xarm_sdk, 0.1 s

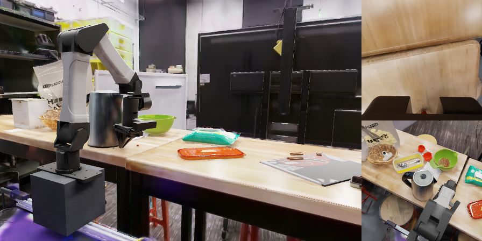R 279 42 13, 2 9 -100, -97 22 0, 6. Camera -469 -600 252, 88 45 -14, 46 -89 2
arm.set_servo_cartesian([278.8, 42.0, 13.2, 179.8, 5.3, -103.0])
arm.set_gripper_position(72)

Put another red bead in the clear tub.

arm.set_servo_cartesian([278.5, 41.5, 48.7, 179.7, 5.3, -103.0])
arm.set_gripper_position(39)
